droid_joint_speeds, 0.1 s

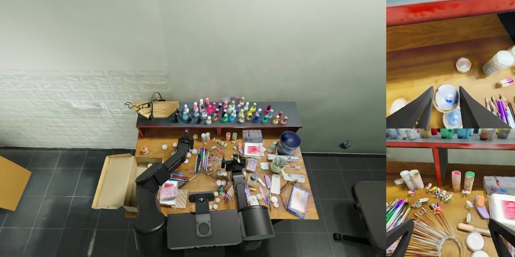R joints 4 5 -1 -104 -5 0 32, 447 -225 124, 93 1 -37, 1 -100 -1, 99. L joints 47 -12 -66 65 51 32 -34, 613 43 89, 72 -17 -67, -24 -97 -1, 34. Camera -109 28 1403, 52 -2 -85, -6 -100 -2

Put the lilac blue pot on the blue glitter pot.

[0.00, 0.00, 0.00, 0.00, 0.00, 0.00, 0.00, 0.01, -0.02, 0.02, -0.02, 0.04, -0.02, 0.06, 0.00, 0.79]
